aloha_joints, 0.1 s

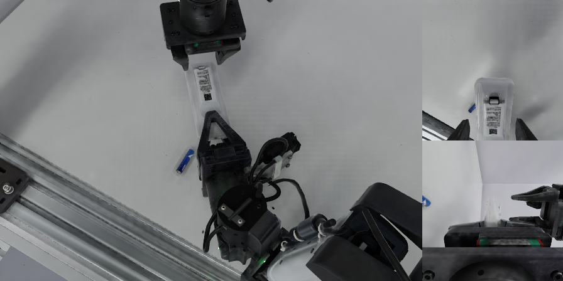R joints 78 133 55 76 37 90, 212 84 94, 76 65 -2, 2 1 100, 22. L joints -45 114 103 -79 -2 -85, 273 139 143, 2 4 -100, 64 -77 -2, 43. Camera -101 -81 703, 42 23 -88, 49 -87 1
[-0.784, 1.981, 1.794, -1.383, -0.041, -1.490, 0.45, 1.354, 2.323, 0.967, 1.334, 0.651, 1.578, 0.23]

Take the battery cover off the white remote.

[-0.788, 1.979, 1.756, -1.341, -0.038, -1.490, 0.44, 1.354, 2.323, 0.967, 1.334, 0.651, 1.578, 0.00]
